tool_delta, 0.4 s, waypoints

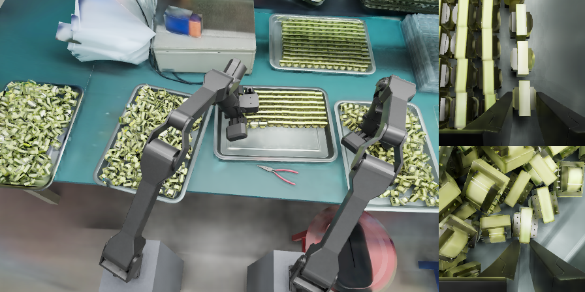R 471 830 409, 10 97 -20, -82 -4 -58, 4. L 93 828 487, 45 90 -1, 2 -2 -100, 14. Camera 853, 1 90 44, 100 -2 0

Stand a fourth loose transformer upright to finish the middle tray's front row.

R503497464500500500496 L503501487500500500515
